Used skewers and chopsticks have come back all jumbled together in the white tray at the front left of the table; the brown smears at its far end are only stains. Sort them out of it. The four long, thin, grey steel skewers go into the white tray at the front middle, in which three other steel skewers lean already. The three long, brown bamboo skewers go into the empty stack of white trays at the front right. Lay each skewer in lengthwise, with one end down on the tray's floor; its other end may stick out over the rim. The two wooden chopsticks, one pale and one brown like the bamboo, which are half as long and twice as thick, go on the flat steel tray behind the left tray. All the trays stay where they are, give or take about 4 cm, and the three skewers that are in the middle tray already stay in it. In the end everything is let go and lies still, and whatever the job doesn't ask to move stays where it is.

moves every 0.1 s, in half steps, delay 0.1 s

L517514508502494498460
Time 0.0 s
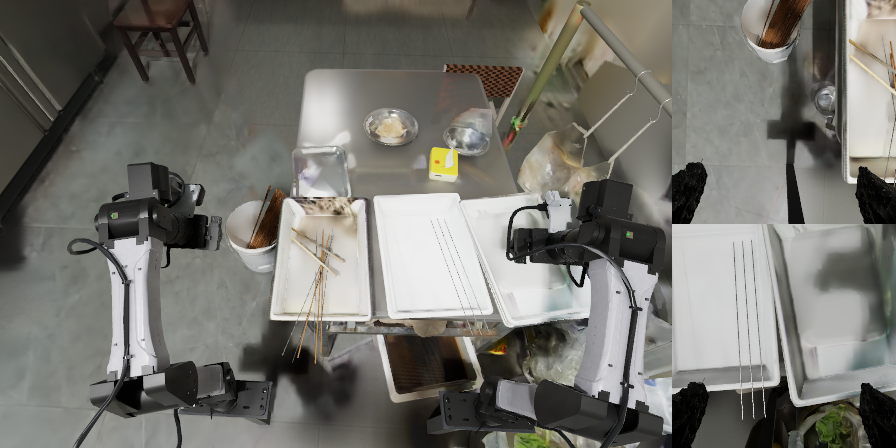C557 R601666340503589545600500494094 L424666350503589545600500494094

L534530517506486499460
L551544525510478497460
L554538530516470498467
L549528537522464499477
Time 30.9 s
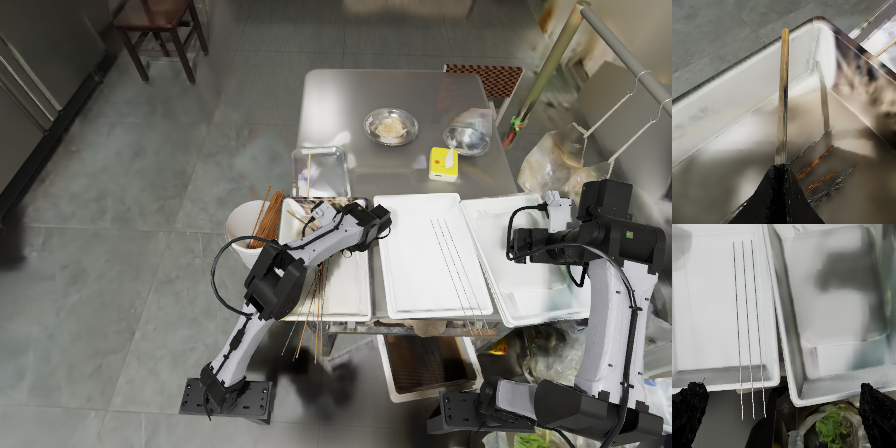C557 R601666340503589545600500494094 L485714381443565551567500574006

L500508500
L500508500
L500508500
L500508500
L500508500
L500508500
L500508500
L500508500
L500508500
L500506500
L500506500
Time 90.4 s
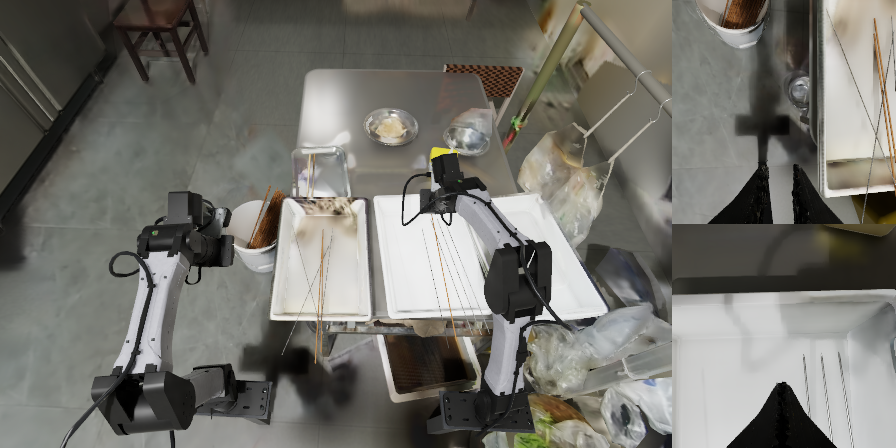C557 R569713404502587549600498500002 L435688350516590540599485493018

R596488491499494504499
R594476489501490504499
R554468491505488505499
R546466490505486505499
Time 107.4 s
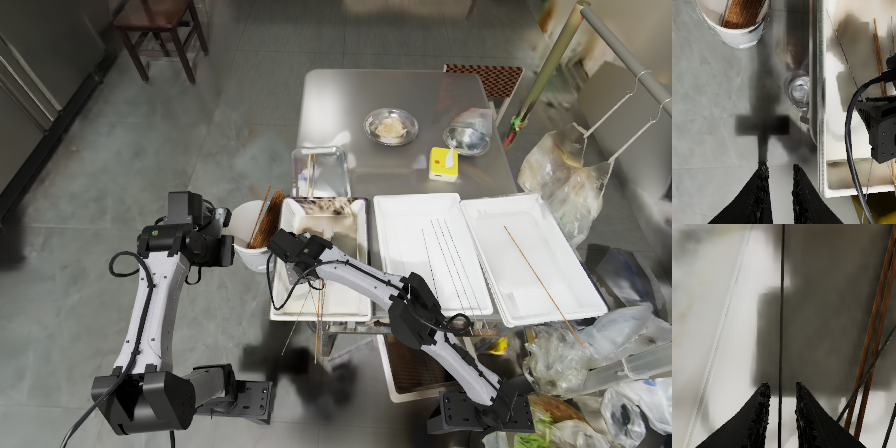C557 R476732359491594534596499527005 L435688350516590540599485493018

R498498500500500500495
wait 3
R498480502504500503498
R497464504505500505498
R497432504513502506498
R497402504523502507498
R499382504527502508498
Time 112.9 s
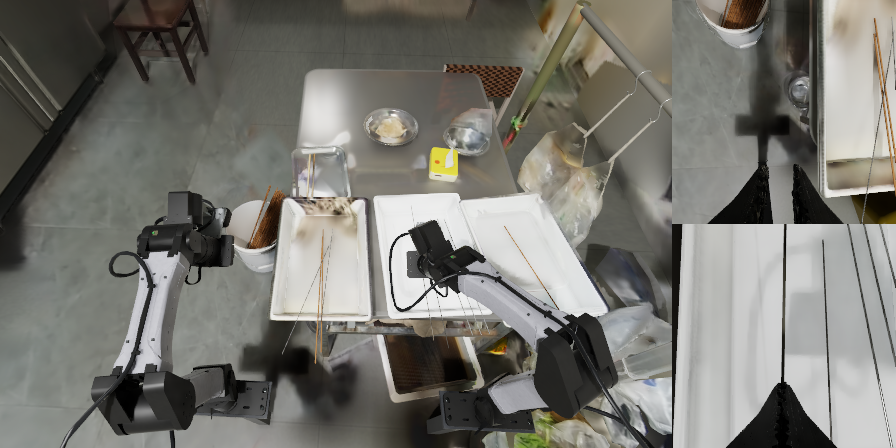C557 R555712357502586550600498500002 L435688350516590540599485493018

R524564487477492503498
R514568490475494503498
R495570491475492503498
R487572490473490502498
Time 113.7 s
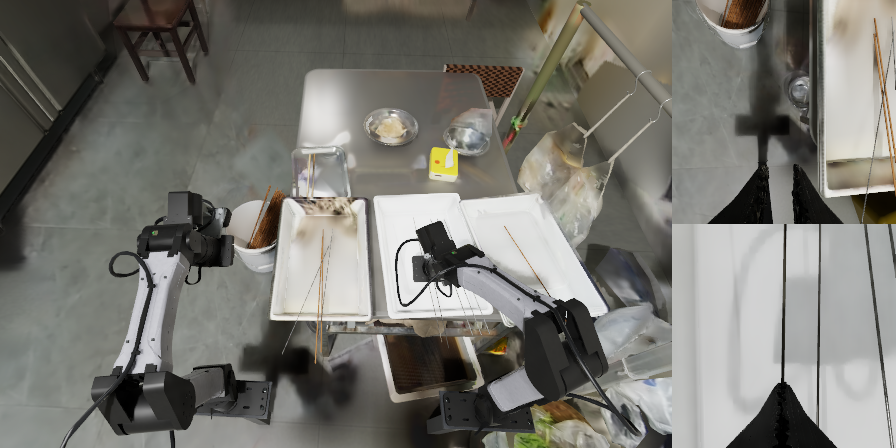C557 R558723356501592540600498502002 L435688350516590540599485493018

R493548493488496502498
R493552489488496502498
R494554487488496502498
R494548487488496502498
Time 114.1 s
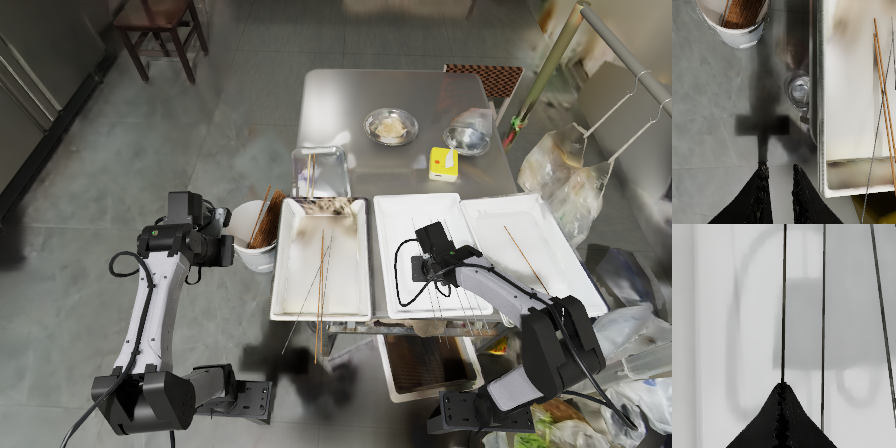C557 R558725356501592540600498502002 L435688350516590540599485493018

R493540489488496502499
R493536489488496502498
R494534487488496502498
R494534487488496502498
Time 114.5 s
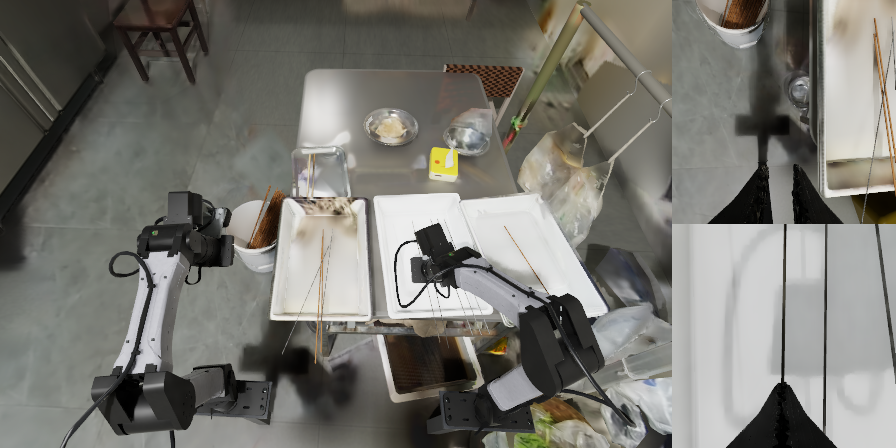C557 R558726356501592540600498502002 L435688350516590540599485493018

R494536487488496502499
R496530487490496503498
R497518490494496501498
R499506496
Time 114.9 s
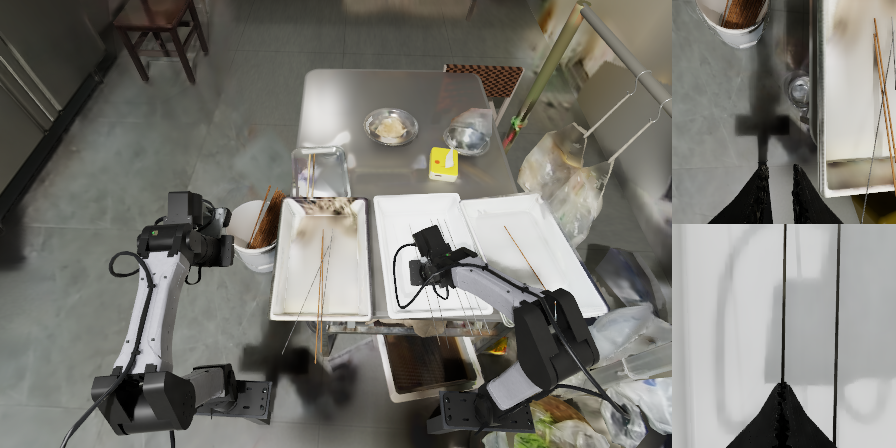C557 R557730355500594535600499503002 L435688350516590540599485493018

hold
hold
hold
hold
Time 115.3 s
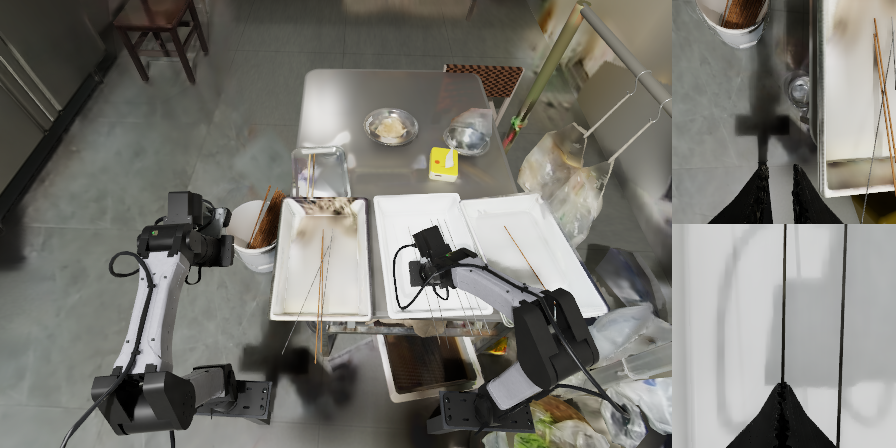C557 R557730355499594535600500504002 L435688350516590540599485493018

R502502500498502500514
R502502500498502500513
R502500500500500500509
hold
hold
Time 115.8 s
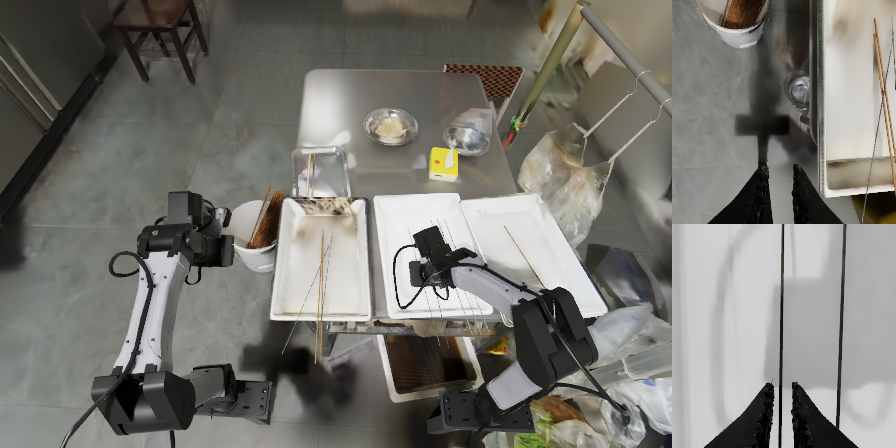C557 R557731355499594535600499504014 L435688350516590540599485493018

hold
R497480504506500503500
R497464506509500505500
R497434510519500509500
R494404511529500512500
R474388517533502513500
R453392516531502512500
R433426517519506509500
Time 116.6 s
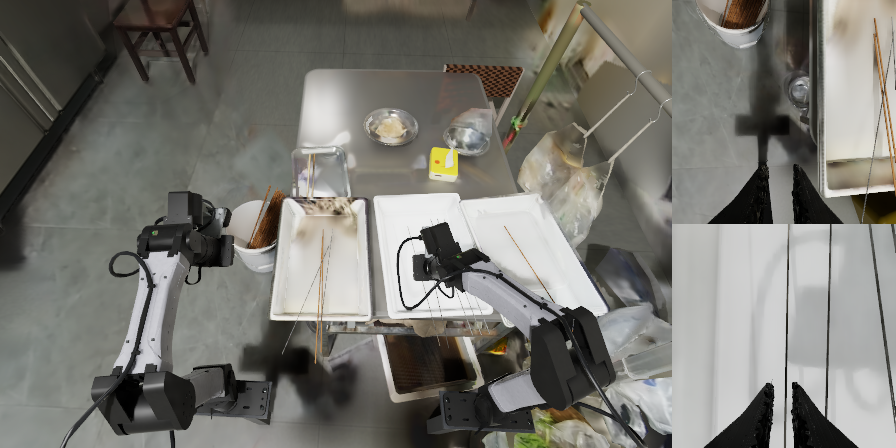C557 R555718357493588547600505505014 L435688350516590540599485493018

R416444523511510506500
R416460525506514503500
R420482521498518500500
R425492514494518497500
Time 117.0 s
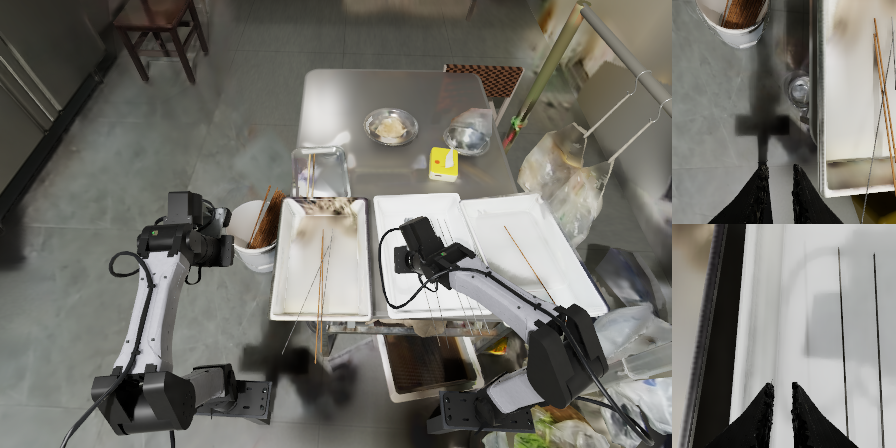C557 R539712360489586551599509506014 L435688350516590540599485493018

R427488514494520497500
R425486516494518497500
R425486514496518497500
R426490512495518495500
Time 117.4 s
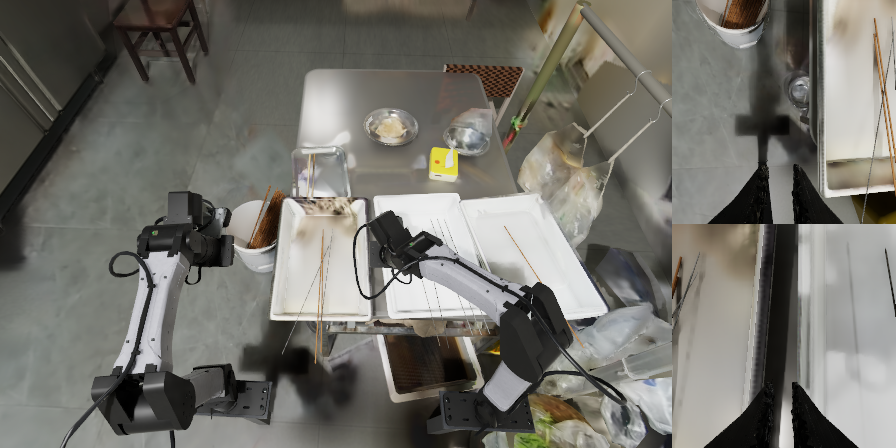C557 R524712364489587548599511503014 L435688350516590540599485493018

R428494510495518495500
R428498510495518495500
R430502509493518493500
R434508507493518493500
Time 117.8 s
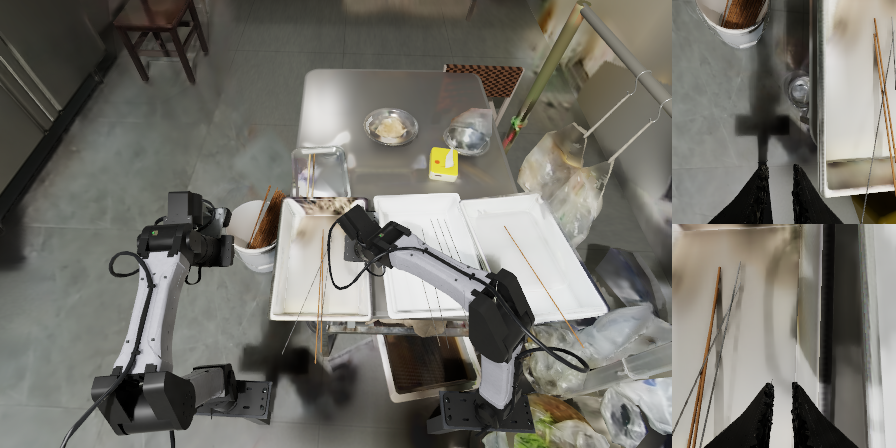C557 R509712367490588546599512499014 L435688350516590540599485493018

R443510504493516493500
R460514501493514491500
R470512498495514491500
R482508498497512492500
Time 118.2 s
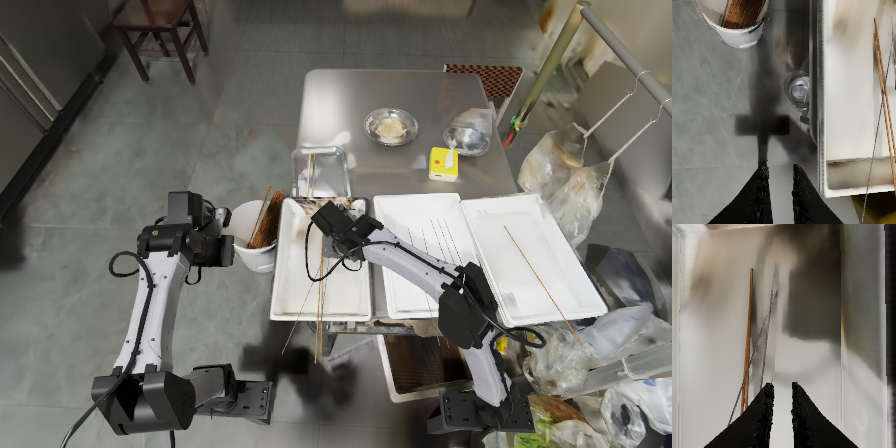C557 R498714369491590544599513495014 L435688350516590540599485493018

R486506496497510492500
R488506496499510492500
R488506498499508492500
R491508495499508490500
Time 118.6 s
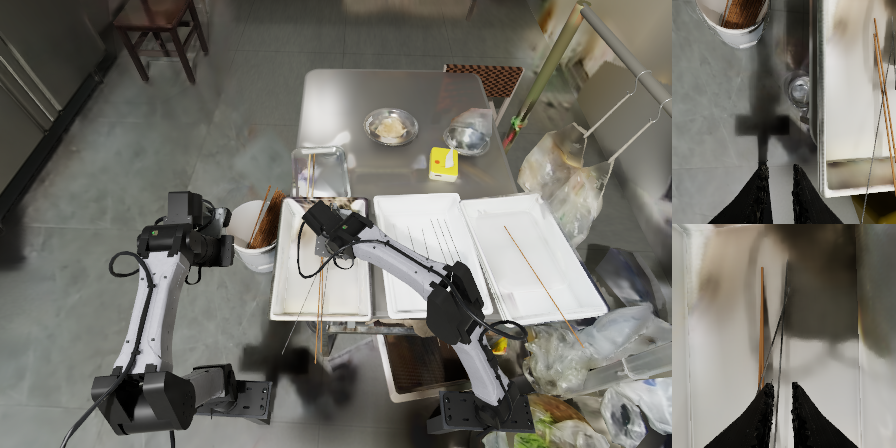C557 R495715370491590543599513493014 L435688350516590540599485493018

R491506495499508490500
R492506497499508490500
R492506497499508492500
R501506496501508492500
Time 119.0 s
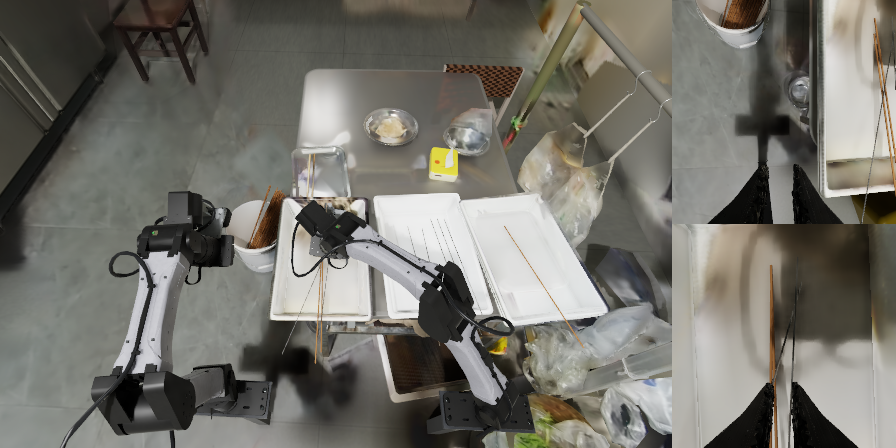C557 R491716370492590542599513492014 L435688350516590540599485493018

R505504493501506490500
R507502491501506490500
R507502491501506490500
R507502493501506490500
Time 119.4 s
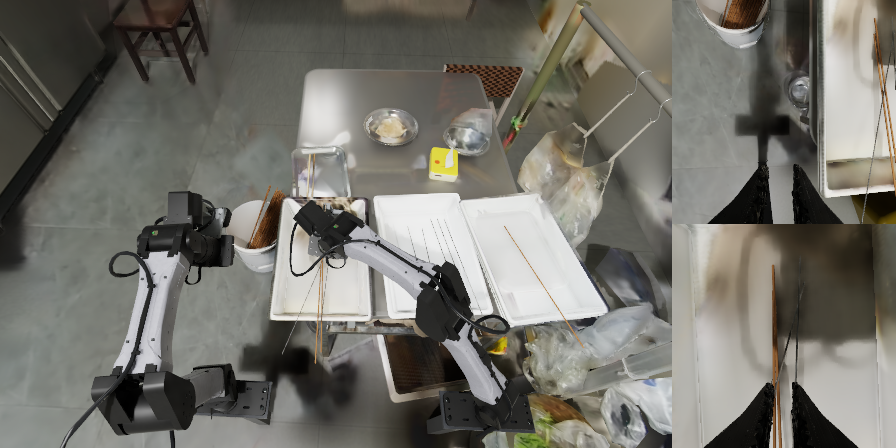C557 R491717370492591542599512491014 L435688350516590540599485493018

R507502495501506492500
R507502495501504492500
R506502497
R504500499
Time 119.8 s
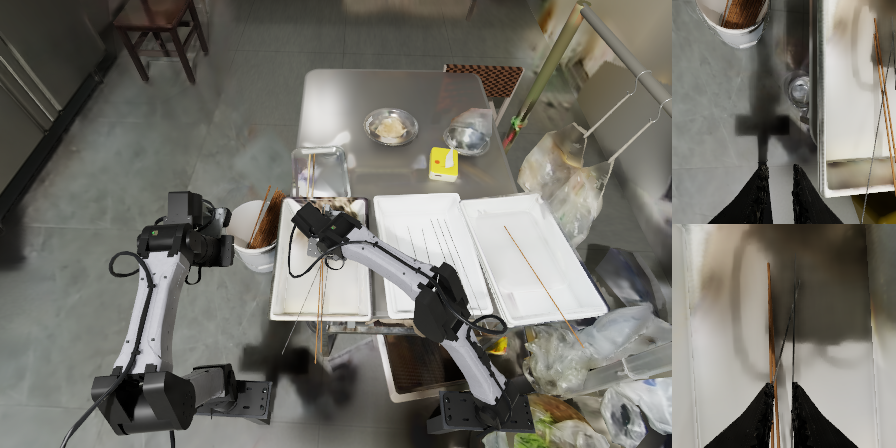C557 R492717369496591542599509489014 L435688350516590540599485493018

hold
hold
hold
hold
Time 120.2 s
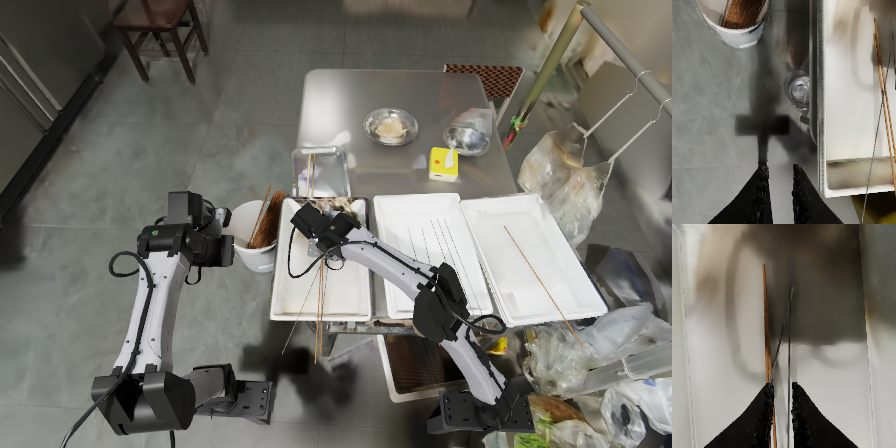C557 R492717370497590543599508489014 L435688350516590540599485493018

R498514498498500500500
R497526495496500497500
R499536492495500495500
R499530492495498495500
R501526492495498495500
R503522494
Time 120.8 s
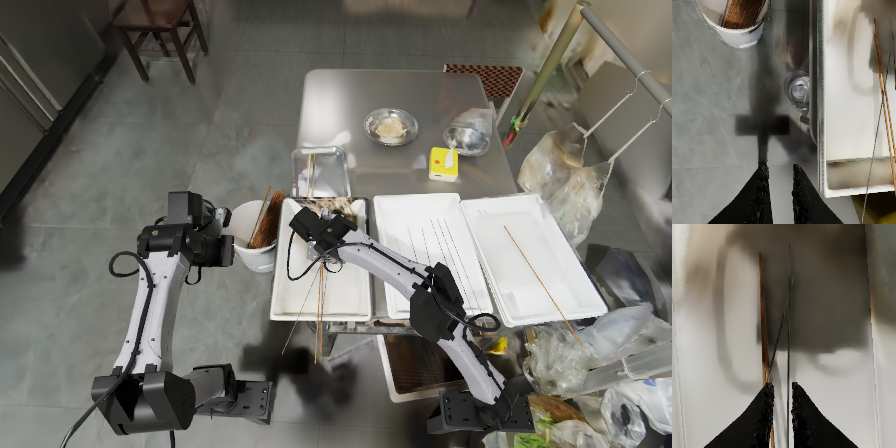C557 R492721369499591541599506489014 L435688350516590540599485493018

R503524494
R503526492497500495500
R503530490495500495500
R503536490493500495500
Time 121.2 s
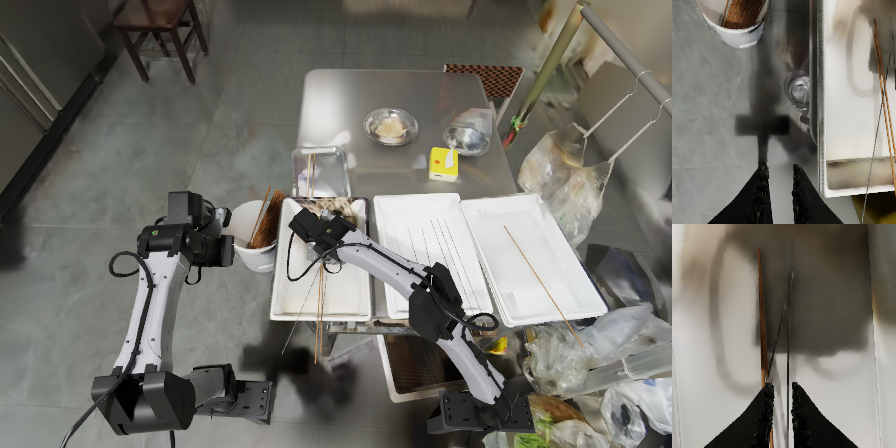C557 R492722368500592540599505489014 L435688350516590540599485493018

R505530493495500495500
R505520495
R503512494
R503510494
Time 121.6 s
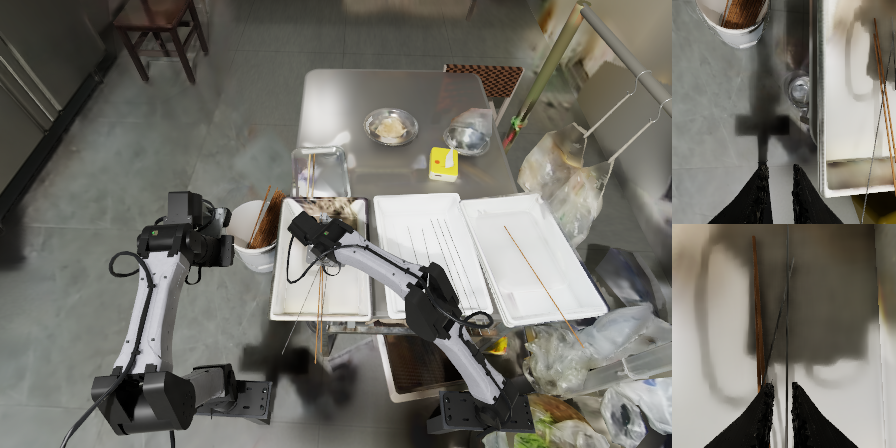C557 R492725368501592539599503489014 L435688350516590540599485493018

R503510494
R505510495
R505510495
R505510495
R502504498
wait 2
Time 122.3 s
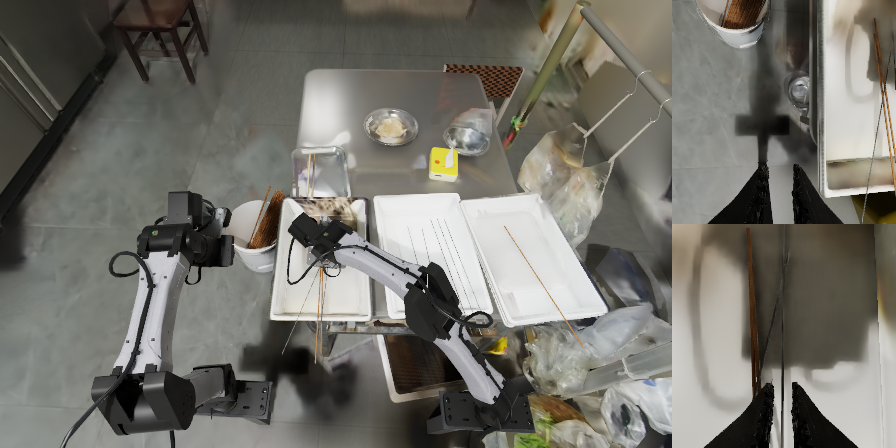C557 R492726367502592538599502489014 L435688350516590540599485493018

hold
R500508498498500500500
R500516498
R500522498496500497500
R500522498
R498522502498500498500
R496522499496500497500
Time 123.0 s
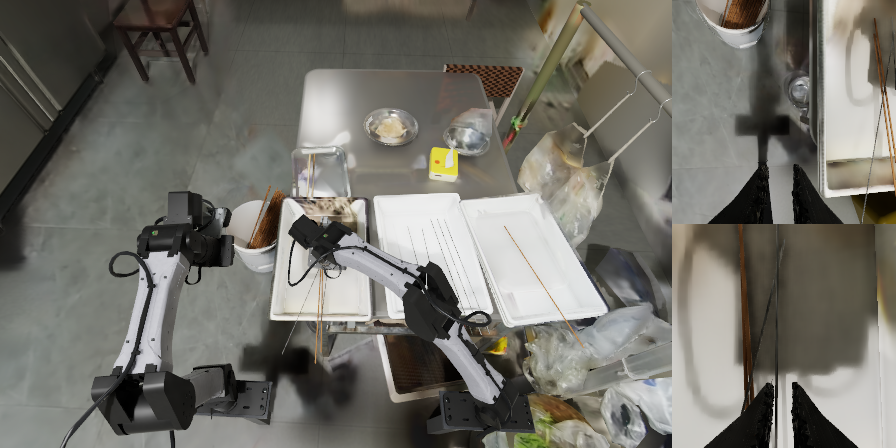C557 R493729366504593536599500489014 L435688350516590540599485493018

R496524501
R496522501
R494510503
R494504503
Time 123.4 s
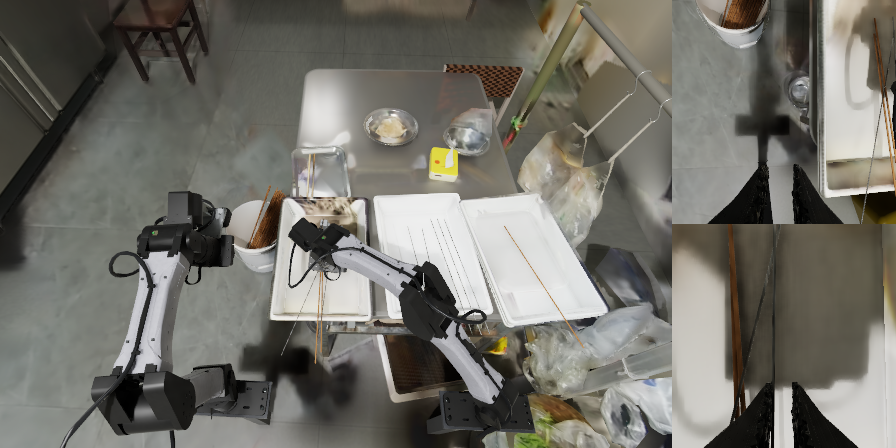C557 R494732366506594535599498489014 L435688350516590540599485493018

R494504503
R494504503
R494504503
R494504503
R494504503
R496504501
R496504501
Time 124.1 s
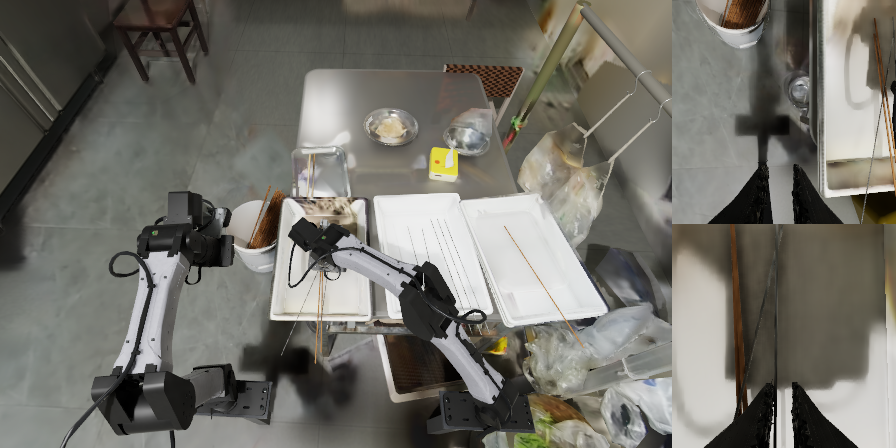C557 R493732367505593535599499488014 L435688350516590540599485493018

R498504500
hold
hold
hold
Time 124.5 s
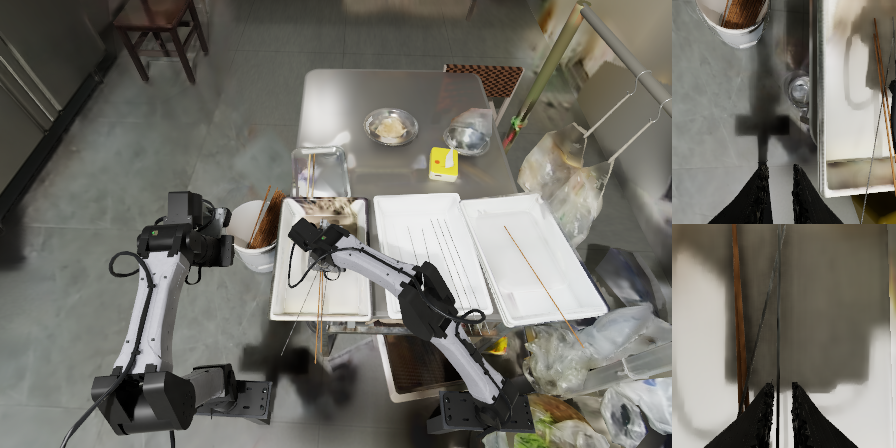C557 R493732367505593536599499488014 L435688350516590540599485493018

hold
R500500498498498500486
R500500498498500500486
hold
hold
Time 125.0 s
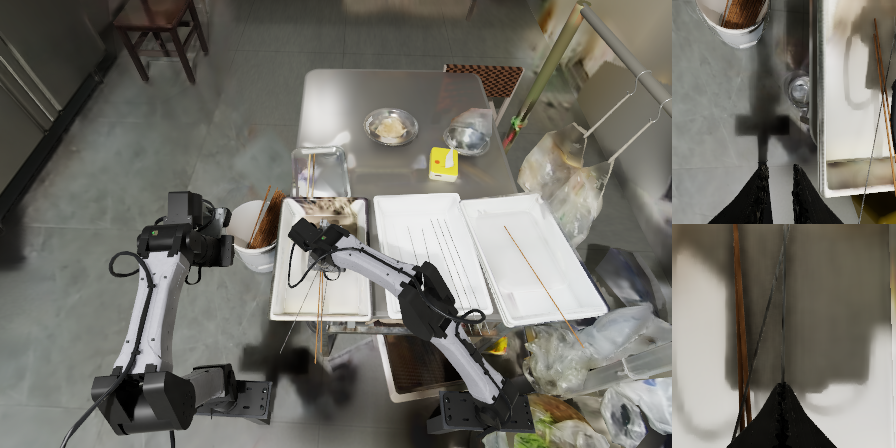C557 R493732367505593535599499488002 L435688350516590540599485493018

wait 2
R500482502502500500499
R497464504506500503499
R497430504514498502499
R497398504520498499499
R499378504527498498499
R501362506529498496499
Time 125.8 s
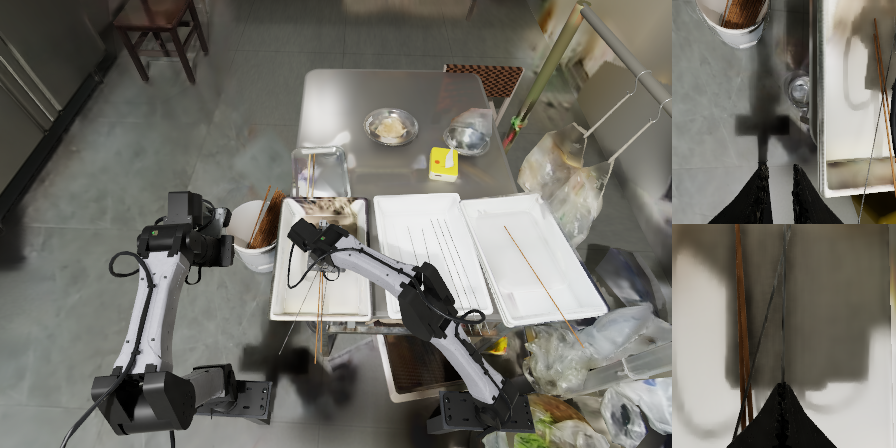C557 R492730366505593537599498490002 L435688350516590540599485493018

R509380507525500497499
R514396512522502499499
R519416511516502500499
R517424510514502500499
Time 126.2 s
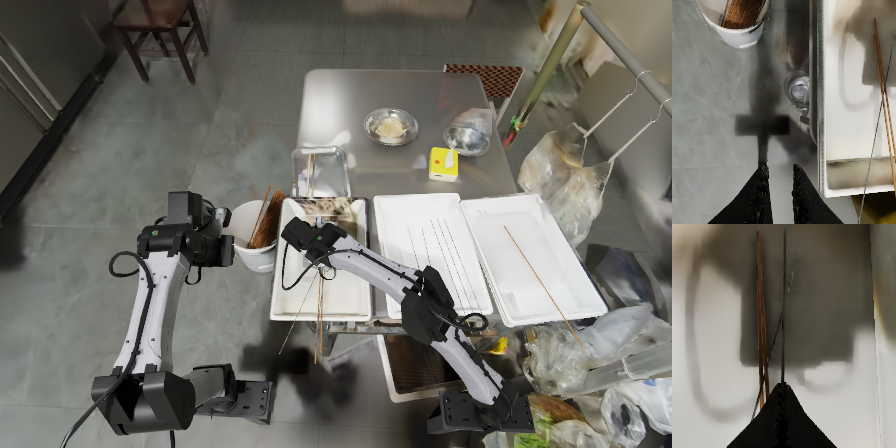C557 R491724366507591542599497490002 L435688350516590540599485493018

R515426508514502502499
R513426510514502502499
R509432509514502504499
R505448509512500504499
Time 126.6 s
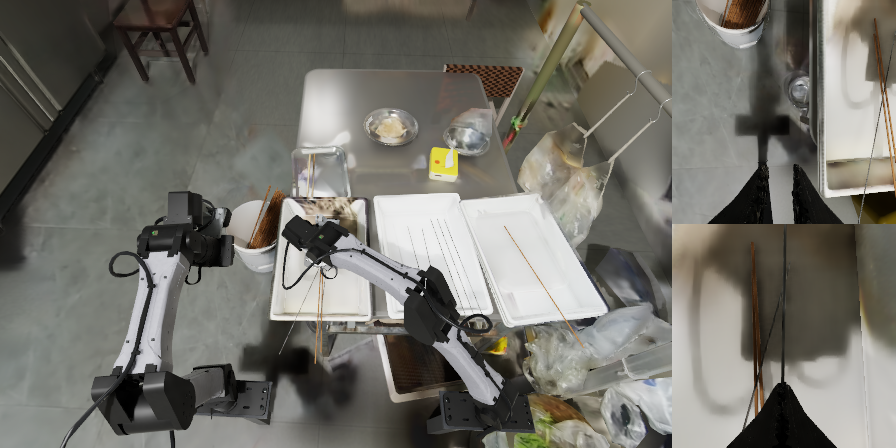C557 R492718367507589545599497490002 L435688350516590540599485493018

R501472506506500503499
R500496502
R500510500
R500514500
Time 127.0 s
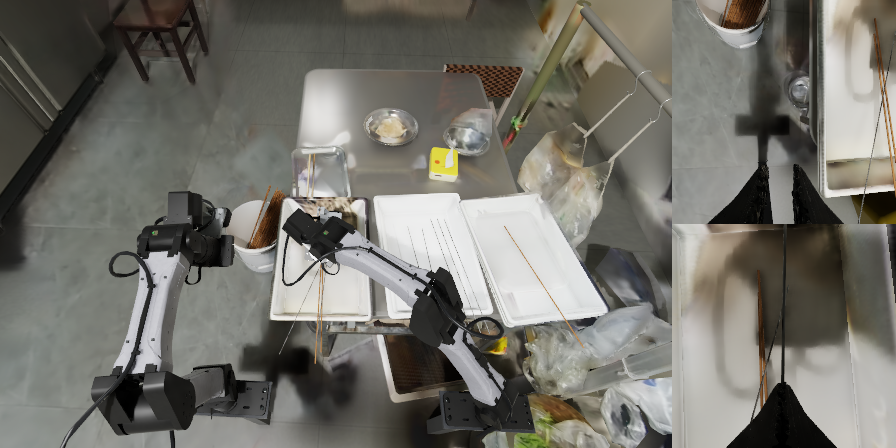C557 R493713367506587548599500489002 L435688350516590540599485493018

R500514500
R500512500
R498512500
R498512498
R498512498
R498512500
R500512500
R500512498
R498512498
R500512498
R500512498
R500512498
R501510496
R500510498
R500508498
R500506498
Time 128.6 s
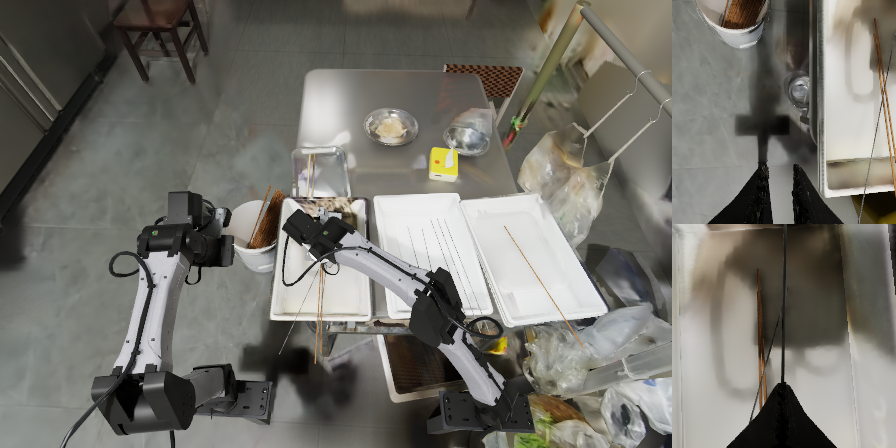C557 R493714367506588548599499489002 L435688350516590540599485493018

R500504498
hold
hold
R529500498
R559500500500496500499
